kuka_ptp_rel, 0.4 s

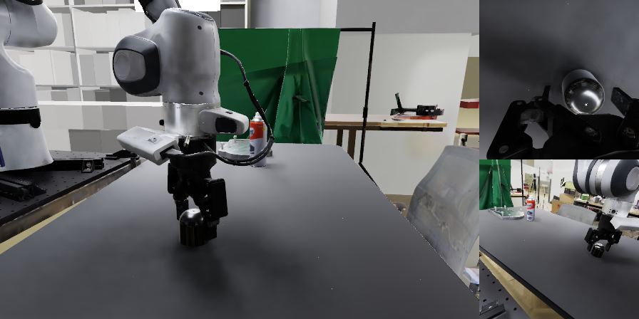R joints -20 33 0 -125 0 157 -69, 517 -184 18, 0 0 -100, -75 66 0, 88. Camera 689 -676 272, -19 95 -25, 98 19 0

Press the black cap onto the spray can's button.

PTP_REL {A1 -0.25, A2 0.29, A3 0.24, A4 0.22, A5 -0.10, A6 0.04, A7 0.04}
GRIP(47.3)
